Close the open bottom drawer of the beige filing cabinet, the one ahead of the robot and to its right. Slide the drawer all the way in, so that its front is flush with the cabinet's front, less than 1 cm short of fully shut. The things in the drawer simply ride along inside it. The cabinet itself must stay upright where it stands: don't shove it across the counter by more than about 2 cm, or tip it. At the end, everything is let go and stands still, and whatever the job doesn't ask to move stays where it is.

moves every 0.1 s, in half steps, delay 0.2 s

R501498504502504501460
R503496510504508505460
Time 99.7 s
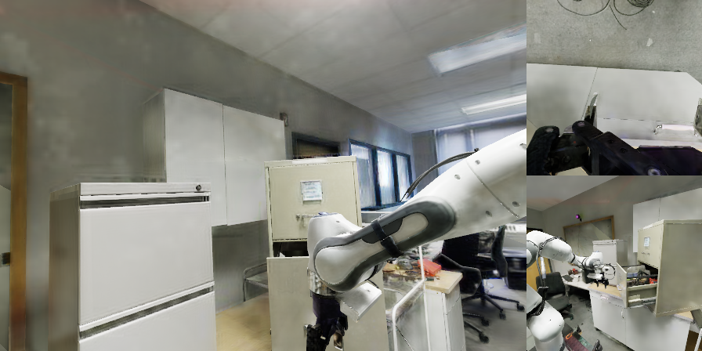C495 R534601410497600506431502428088e611502321

R505492524510520512460
R510488534513532517460
R518482545518544524460
R523474549521552527460
R526470551522556531460
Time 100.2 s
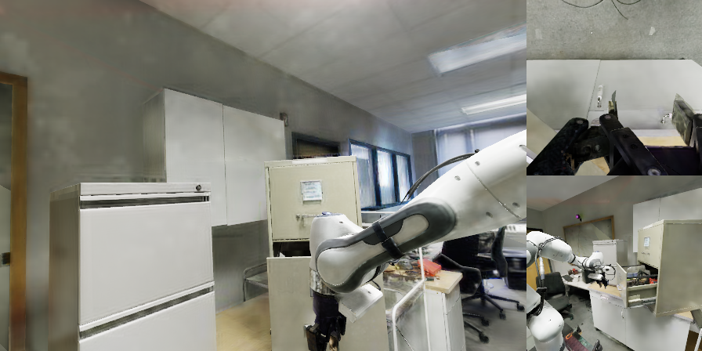C495 R533601414494599510425502434049e611502320

R525468549522558533466
R525468547522558533477
R523468547522558533487
R523470547524558532500
R521472548524558532500
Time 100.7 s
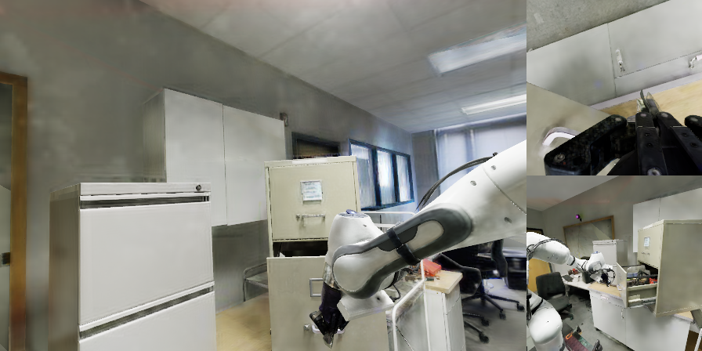C495 R536597426483594528407494463001e613503315

R523474549524558530500
R526476551523558529500
R525480547520554525500
R523484543520548523500
R518488532515536516500
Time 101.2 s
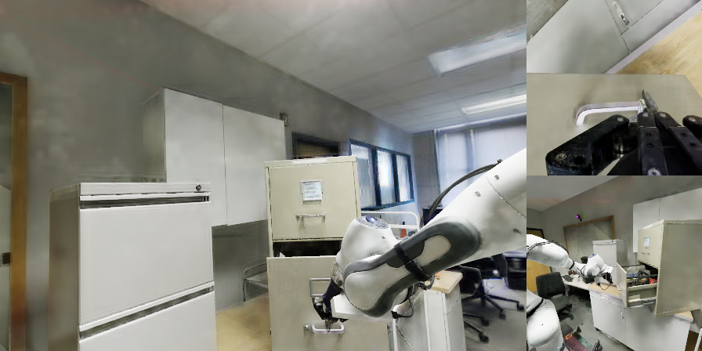C495 R539593437478585548403478495000e610503311

R513494523512526511500
R508496512506516507500
R504498507505510503500
R503498503502506501500
R503498503
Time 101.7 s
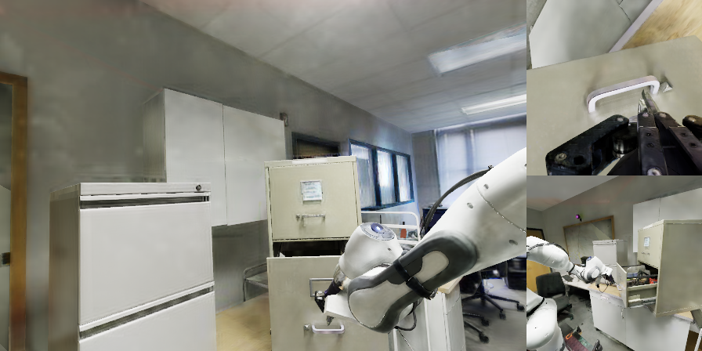C495 R541591442480579558406468511000e605503309

R503498503
R503498503
hold
hold
hold
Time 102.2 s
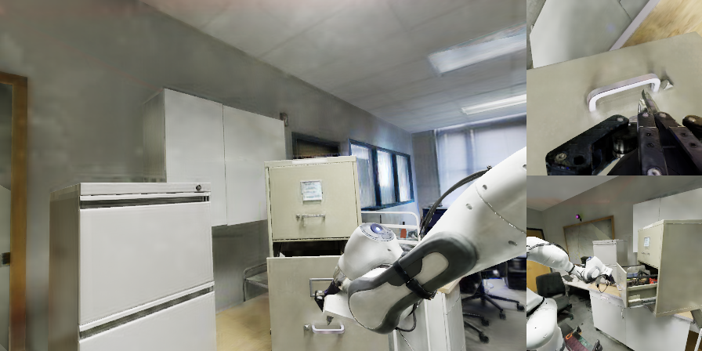C495 R541591442481579559406468513000e604503309

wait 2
R501498504
R502498508
R503494522
R502492535
R501490546
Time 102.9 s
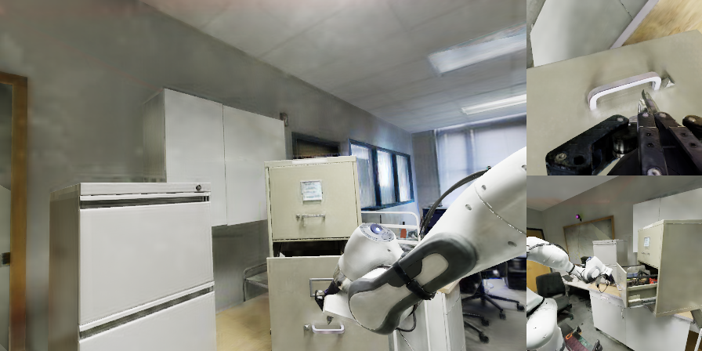C495 R542591443481578559406468513000e604503310

R500490554
R498492555
R497494553
R499498551
R500498548499494498500
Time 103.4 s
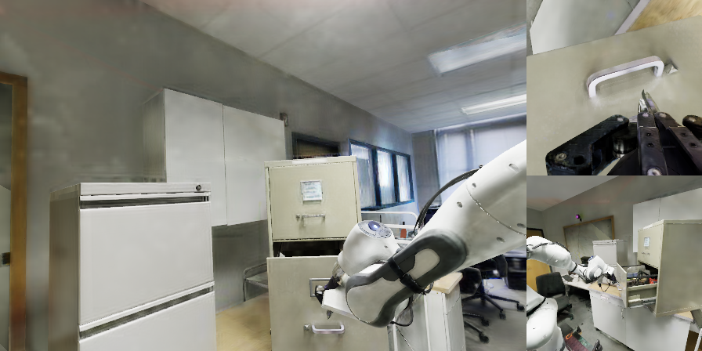C495 R543589448482578560407467515000e603503313

R502498554499494498500
R503498558499494498500
R507496579
R509496600
R512496624
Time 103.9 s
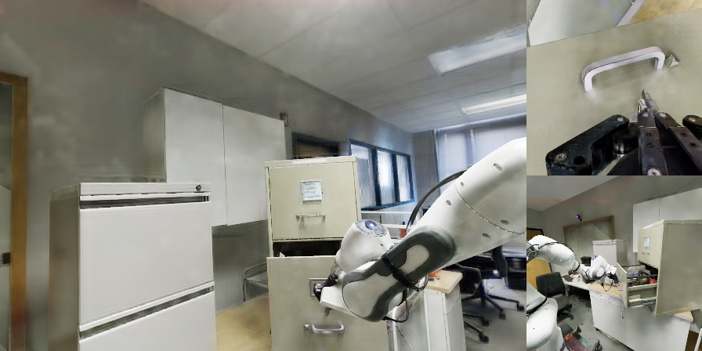C495 R543589452482578560407467514000e602502318

R515496642
R513496626
R515496631
R516496635
R513496613
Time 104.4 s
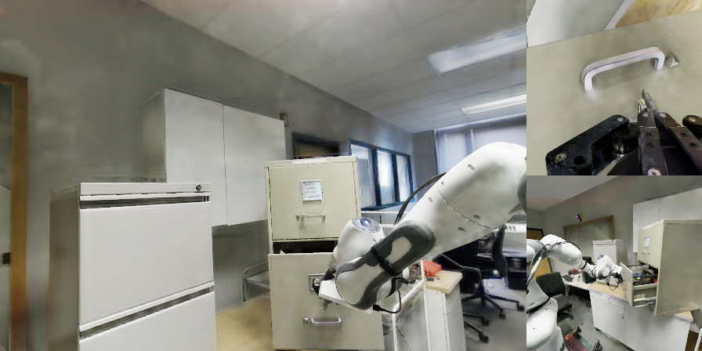C495 R544589464481579559407467514000e601502328

R514496621
R513496628
R512496609
R513496619
R515496627
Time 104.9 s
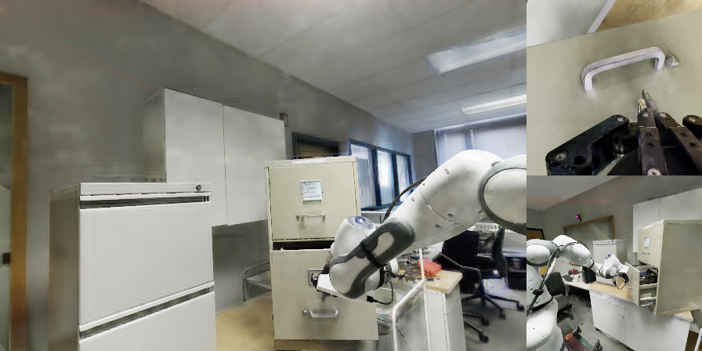C495 R546589477481578559406467514000e599503339

R512496609
R513498619
R515498627
R512498609
R515498619
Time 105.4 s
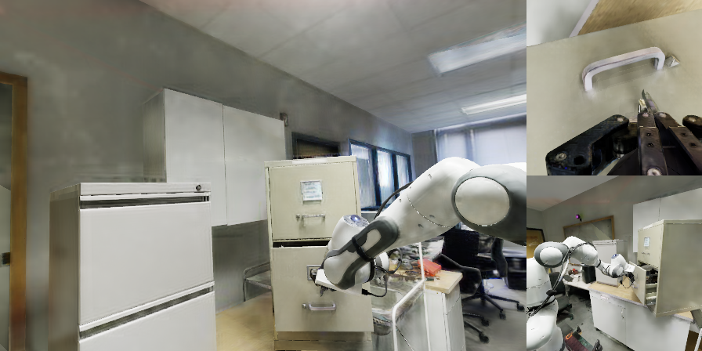C495 R547589490482578559406468514000e598505350

R515498625
R513498605
R513498605
R512498603
R511498584
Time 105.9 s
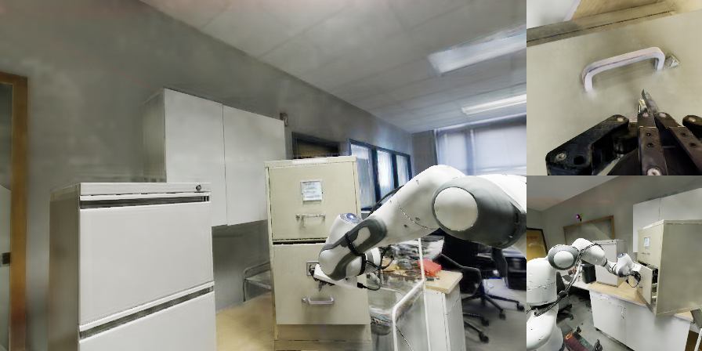C495 R549589503482579559406468514000e597509360

R510498581
R510498574
R509498572
R509498570
R508498562
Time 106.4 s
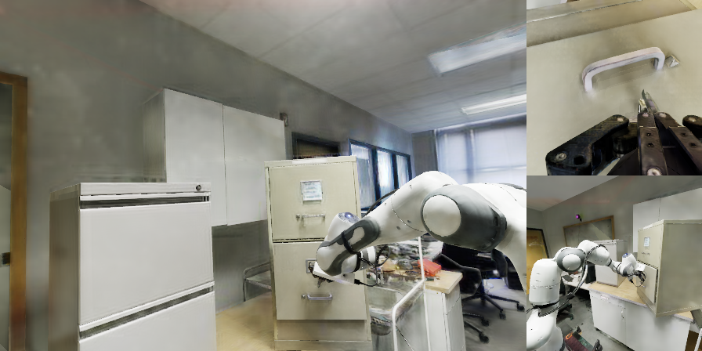C495 R550589511482578559407467514000e596512366

R508498560
R507498558
R509498558
R507498552
R508498556
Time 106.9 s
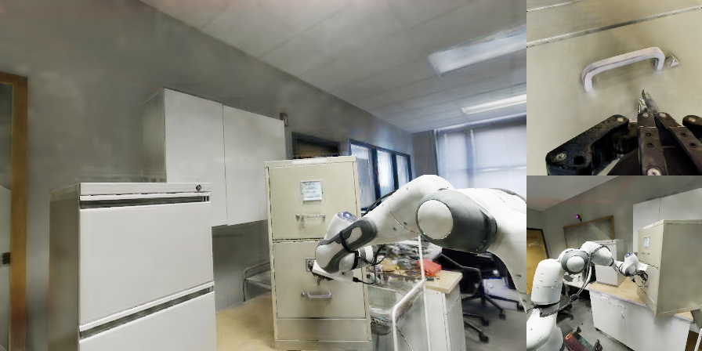C495 R550589515482579559407468514000e596514370

R508498562
R508498562
R508498562506496500500
R508498562506496500500
R508498562506496500500
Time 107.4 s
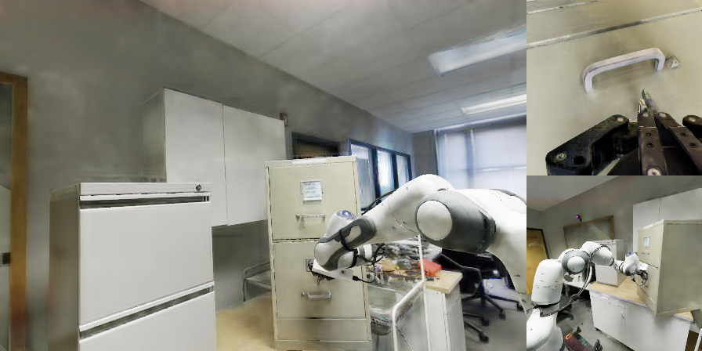C495 R550589515482580557406468515000e596514370

R508498562506496500500
R508498562506498500500
R508498562506498500500
R508498562506498500500
R507498552506498500500
R506498542506498500500
R502496512506498500500
R499494482506498500500
R493486442506498500540
R490480403506498500540
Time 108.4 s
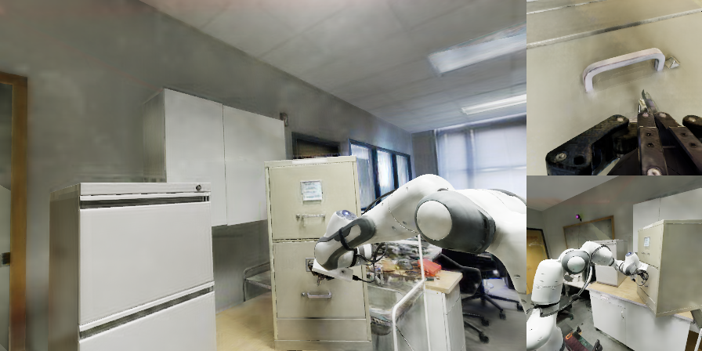C495 R550589515482580557406468514000e596514369

R488474376502498499540
R492470362499500498540
R500474383498500499540
R507480406499500498540
R513490438499500498540
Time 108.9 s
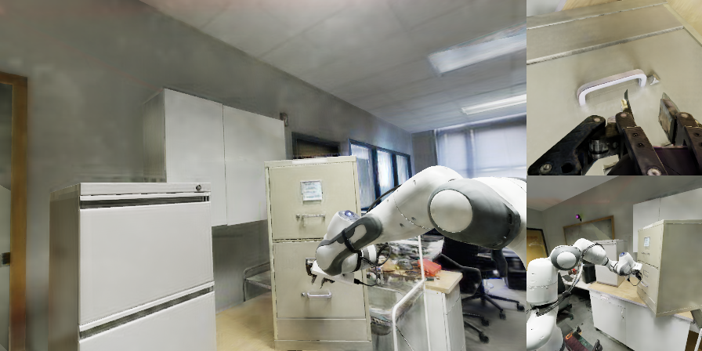C495 R546586503480578560406467512036e596509360

R512498463499500498537
R510504478498500499527
R506504486498500499517
R503502489498500499508
R503500491
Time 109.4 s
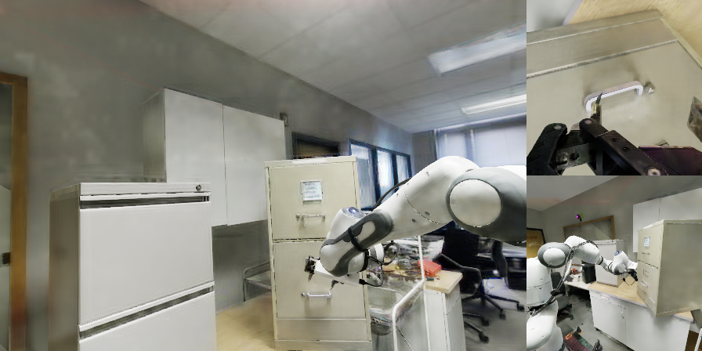C495 R547584494481578560406467512084e598506351

R502500491
R502500491
R502500493
R501500496
hold
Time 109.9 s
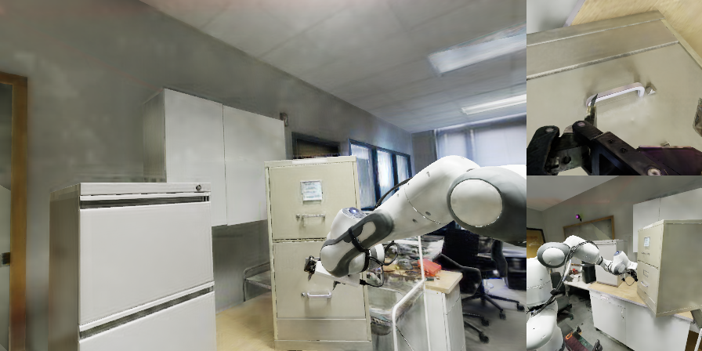C495 R547584494481578560406468512088e598505351

hold
hold
hold
hold
hold
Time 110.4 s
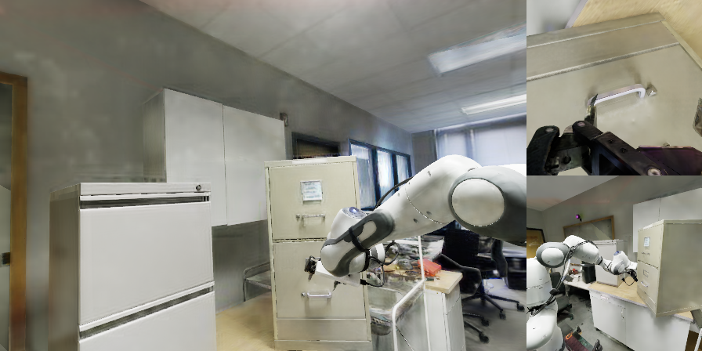C495 R548584493481578559406468512088e598505350

hold
hold
hold
hold
hold
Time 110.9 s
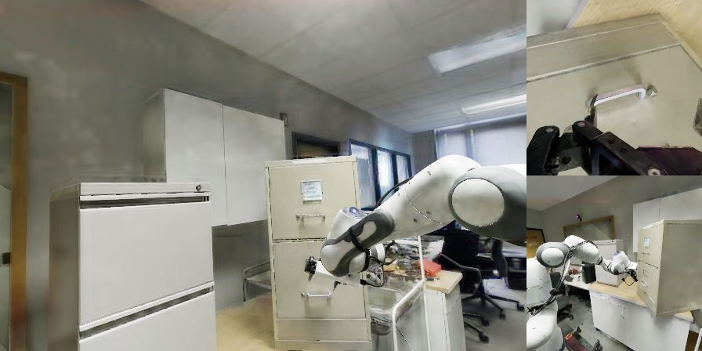C495 R548584493481579559406468512088e598505350

hold
hold
hold
hold
hold
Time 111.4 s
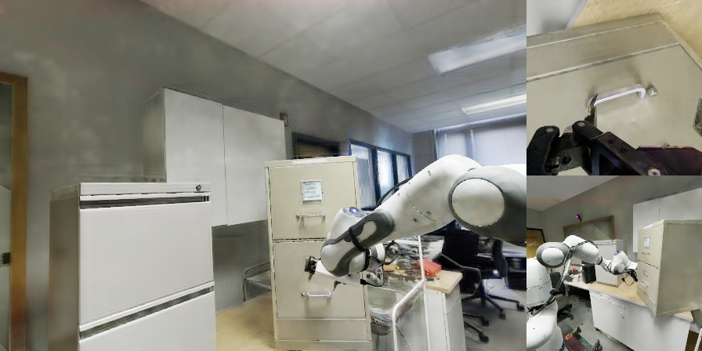C495 R548584493481579559406468512088e598505350

hold
hold
hold
hold
hold
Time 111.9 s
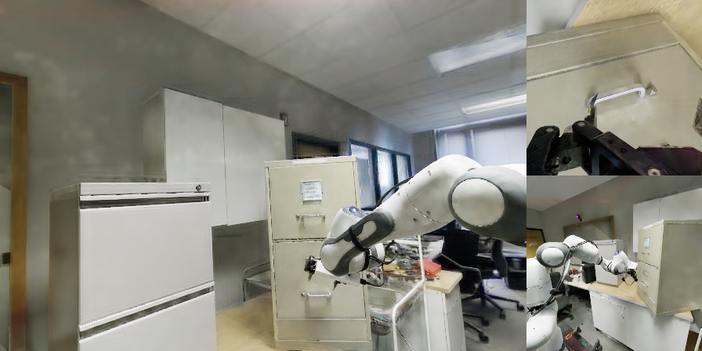C495 R548584493481579559406468512088e598505350

done
